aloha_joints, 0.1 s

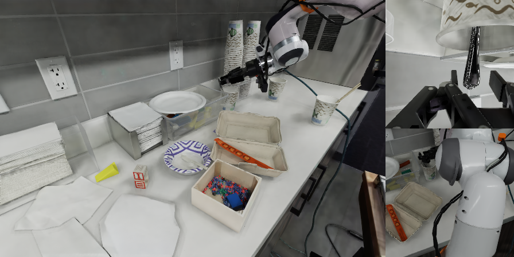R joints -53 34 26 -100 81 139 -125, 721 -280 153, 82 39 -41, -43 90 -1, 45. Camera 376 502 430, 46 -71 -54, -84 -55 0
[-0.930, 0.592, 0.446, -1.744, 1.406, 2.434, -2.189, 0.52]

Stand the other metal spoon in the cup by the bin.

[-0.960, 0.544, 0.439, -1.791, 1.407, 2.399, -2.193, 0.51]
